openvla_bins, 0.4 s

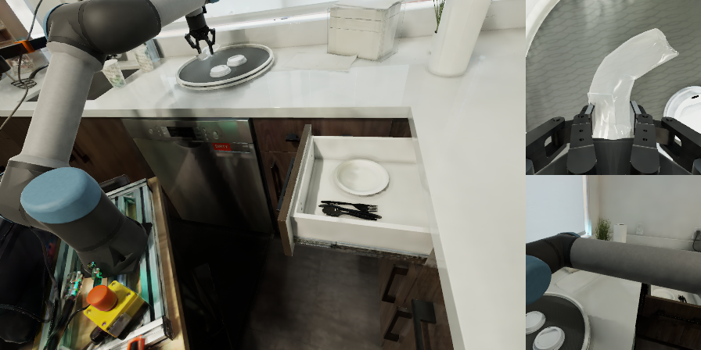R -254 -550 1147, 14 63 76, 98 -18 -3, 36. Camera 420, -16 -72 -67

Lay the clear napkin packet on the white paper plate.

128 128 128 128 128 128 0
